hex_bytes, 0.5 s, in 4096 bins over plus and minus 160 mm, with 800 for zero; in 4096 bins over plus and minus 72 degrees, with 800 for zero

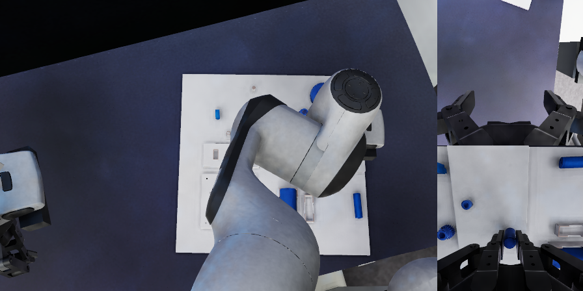R 183 930 254, 0 100 0, -2 0 -100, 15. L -273 686 85, 2 100 -2, 30 -3 -95, 85. Camera 990, 0 96 28, 100 0 0

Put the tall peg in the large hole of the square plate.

803825737800800800FFD800800800800800800004
